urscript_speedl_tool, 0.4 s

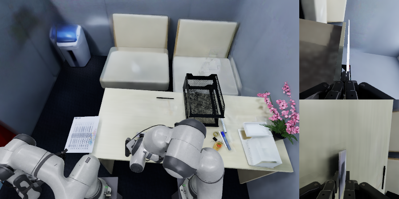R -32 1228 478, 5 64 76, 4 -77 64, 15. L -565 1270 389, 61 -13 78, -21 -98 1, 2. Camera 1271, 1 84 54, 100 -2 0

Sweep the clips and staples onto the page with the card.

speedl(in_tool([-0.001, -0.037, -0.044, 0.00, 0.00, 0.00]), a=5) # right
rq_move(213) # right
speedl(in_tool([-0.016, 0.026, 0.053, 0.00, -0.02, 0.00]), a=5) # left
rq_move(255) # left
